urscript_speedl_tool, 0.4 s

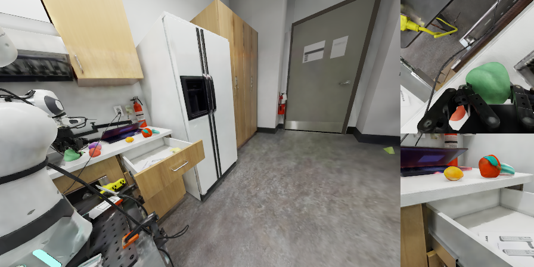R -753 208 562, 0 100 -3, -100 0 -5, 53. Camera 452, -5 31 95, 99 15 0

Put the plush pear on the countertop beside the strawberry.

speedl(in_tool([-0.001, -0.001, 0.024, 0.01, -0.01, 0.00]), a=5)
rq_move(219)
